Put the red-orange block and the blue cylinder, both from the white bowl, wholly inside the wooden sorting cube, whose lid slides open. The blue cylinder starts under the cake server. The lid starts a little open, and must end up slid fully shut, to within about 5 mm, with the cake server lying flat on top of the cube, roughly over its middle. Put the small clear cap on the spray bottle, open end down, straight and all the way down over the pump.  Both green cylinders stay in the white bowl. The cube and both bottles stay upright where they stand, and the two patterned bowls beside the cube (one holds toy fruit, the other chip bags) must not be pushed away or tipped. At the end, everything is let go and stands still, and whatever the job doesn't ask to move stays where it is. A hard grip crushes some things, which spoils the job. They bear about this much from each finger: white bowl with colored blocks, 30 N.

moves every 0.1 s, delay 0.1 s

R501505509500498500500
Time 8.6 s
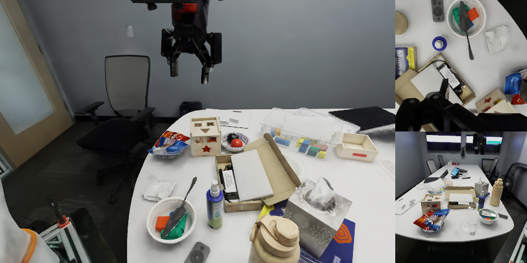C532 R489541363491599494419497559088e410473283

R502509518500496500500
R503516531501494499488
R505520541501491499488
R506519542502491499490
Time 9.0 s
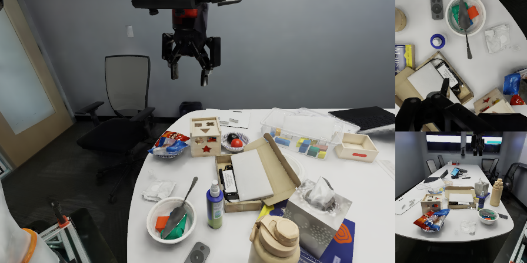C532 R489543367492599493418497557081e411473285

R507519545502491499490
R509518546502490499490
R509518549502490499492
R507512537502492499500
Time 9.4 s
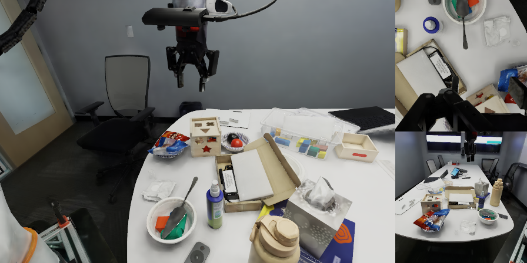C532 R490550378494600493413498549065e416473292

R508513538502492499490
R508514540502491499490
R509516546502490499493
R508512537502492499500
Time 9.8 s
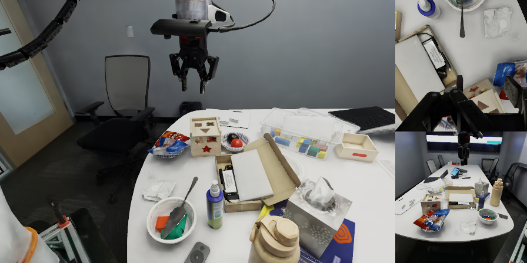C532 R491555388495600494410498543055e421474298

R508514538501492499491
R509515540502491499491
R510517546502490498493
R509513536501492498500
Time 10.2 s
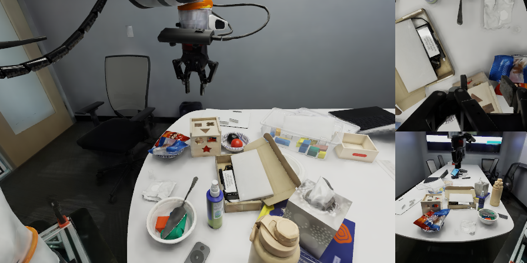C532 R492561398495600495407497536046e426475305

R509514538501492498490
R511515540501491498490
R511517546502490498492
R510513536501492498500
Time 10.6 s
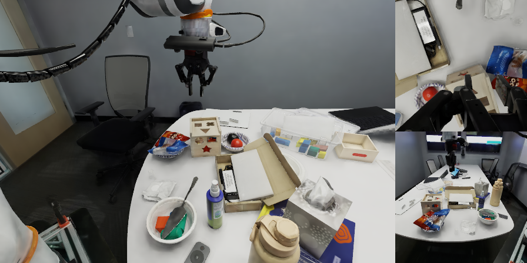C532 R492566408496600496404497529036e430478312

R511515538501492498491
R511516541501491498491
R512518547502490497493
R510513538501492498500
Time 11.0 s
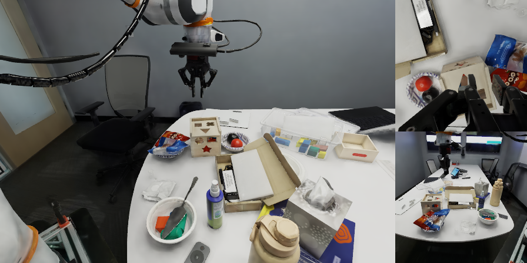C532 R494571418496600496403497522027e435482319

R510516539501491498491
R511517541502491498491
R511519546502490498492
R511524548502490498492
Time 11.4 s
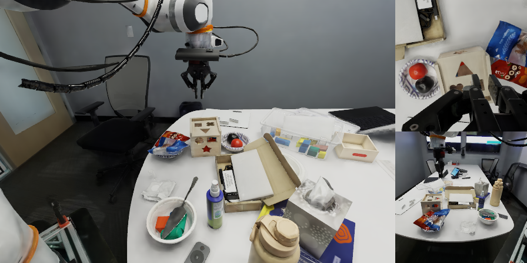C532 R495576428497600497401497515018e439487327

R511527549502490498492
R511529549502490497492
R511531547502491498490
R510532545502492498491
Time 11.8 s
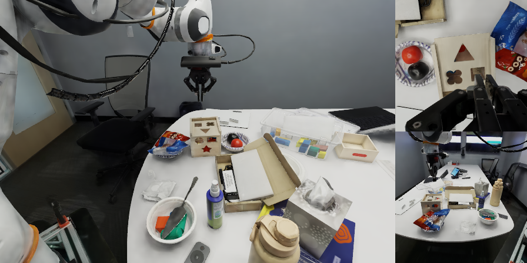C532 R496584439498600498400498507009e443495335

R510532543502492498493
R509533539502493498500
R509532534502494498500
R508529530502495498500
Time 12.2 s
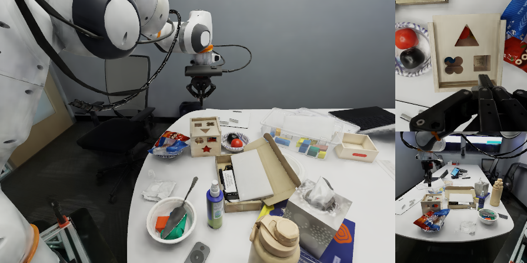C532 R497595449498600498400498501000e447505343

R508524525502496498500
R507516520502497498500
R506512517501497498500
R506510514501498498500
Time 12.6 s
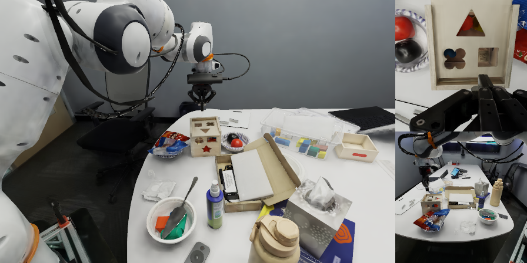C532 R497603454498600498400498498000e448512348

R505509512501498498500
R505509511501498498500
R505509510501498498500
R505508510501498498500
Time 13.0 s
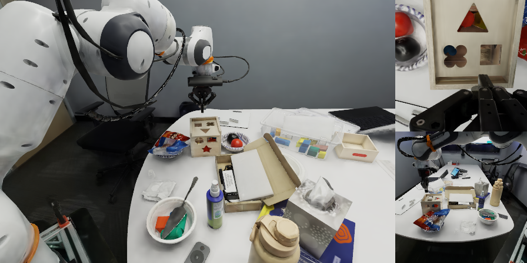C532 R497606456498600498400498498000e449515350

R505509510502498498500
R505506510502498497500
R505504508501498497500
R504501507501498498500
